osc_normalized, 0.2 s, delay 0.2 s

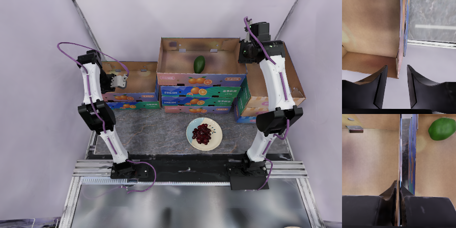R 455 -272 344, 74 -3 -67, -7 -100 -2, 4. L 403 438 223, 17 -1 -99, -98 5 -17, 37. Camera -180 47 955, 49 3 -87, -1 -100 -5

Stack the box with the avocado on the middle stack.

[-0.003, 0.001, -0.001, 0.000, 0.000, 0.000, 0.98, 0.000, 0.000, 0.000, 0.000, 0.000, 0.000, 0.15]
